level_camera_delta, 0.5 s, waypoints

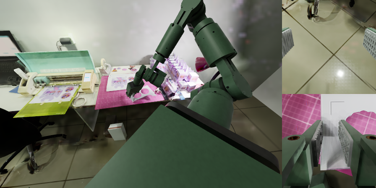R -80 532 524, -24 88 41, 87 0 50, 21. L -700 795 -25, -56 69 45, 65 3 76, 85. Base. Head -49 46. Camera 581, -1 70 71, 100 1 0

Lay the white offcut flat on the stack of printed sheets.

R443500574500512500495 L500500500
